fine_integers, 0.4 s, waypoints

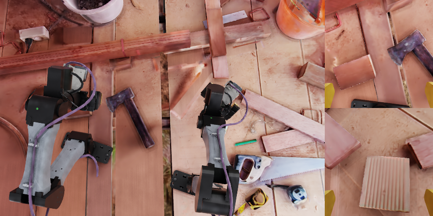R 362 -217 77, 68 -24 -70, -39 -92 -6, 93. L 168 255 217, 40 5 -91, 14 -99 0, 93. Camera 32 -79 1097, 20 7 -98, 32 -95 0
36181,-21712,7682,27369,-5935,11764,9275,16758,25530,21722,-30392,-2137,-6494,9279

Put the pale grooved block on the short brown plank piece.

35573,-21876,9162,26718,-6946,12962,9300,16745,25481,21643,-30405,-2128,-6403,9300
